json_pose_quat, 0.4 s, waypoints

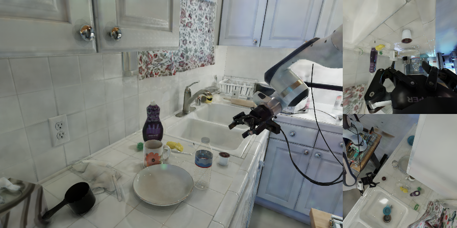R 468 -298 147, 60 64 -49, -73 68 0, 87. Camera 384 535 509, 40 -85 -34, -90 -44 3
{"arm": {"position": [0.468, -0.298, 0.147], "rotation": [0.464, -0.342, 0.791, 0.203], "gripper": 0.087}}

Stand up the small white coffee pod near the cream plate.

{"arm": {"position": [0.469, -0.300, 0.147], "rotation": [0.464, -0.343, 0.791, 0.202], "gripper": 0.088}}
